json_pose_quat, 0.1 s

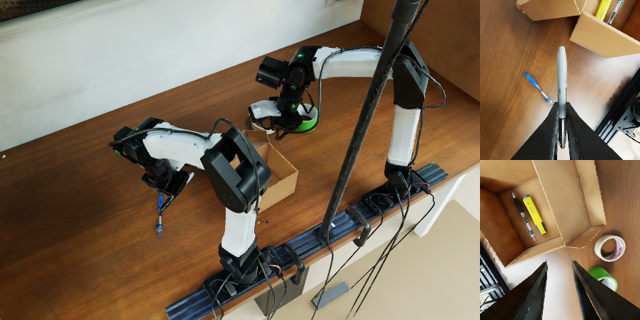R 278 -22 154, 7 19 -98, 96 -29 2, 36. L 244 310 141, 7 -24 -97, -87 -49 6, 10. Camera -395 496 1045, 55 -32 -77, -50 -86 0
{"right": {"position": [0.278, -0.022, 0.154], "rotation": [0.053, -0.797, -0.595, -0.086], "gripper": 0.036}, "left": {"position": [0.244, 0.310, 0.141], "rotation": [0.088, 0.859, -0.495, 0.093], "gripper": 0.010}}

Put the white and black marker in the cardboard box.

{"right": {"position": [0.299, -0.039, 0.169], "rotation": [0.048, -0.812, -0.573, -0.103]}, "left": {"position": [0.233, 0.275, 0.153], "rotation": [0.085, 0.855, -0.503, 0.097], "gripper": 0.000}}
